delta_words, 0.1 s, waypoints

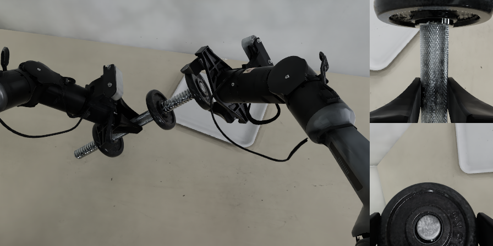R 34 480 389, -56 66 50, 55 75 -38, 95. L -111 568 361, 71 70 7, 16 -6 -99, 25. Camera 724, 0 84 54, 100 0 0

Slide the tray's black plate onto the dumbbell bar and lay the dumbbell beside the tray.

R left 20 down 14 near 4 tipaway 0 close 18 L right 0 cw 1 close 25
